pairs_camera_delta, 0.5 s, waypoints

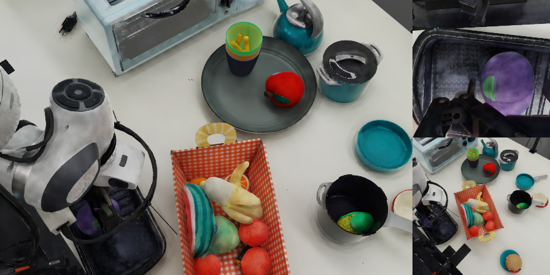R -208 142 948, -12 59 80, -58 -70 43, 82. Camera 960, 0 -45 -89

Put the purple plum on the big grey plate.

position x=+2 y=+12 z=+19 rotation rx=-0.6 ry=+0.8 rz=+0.2 grip=-40
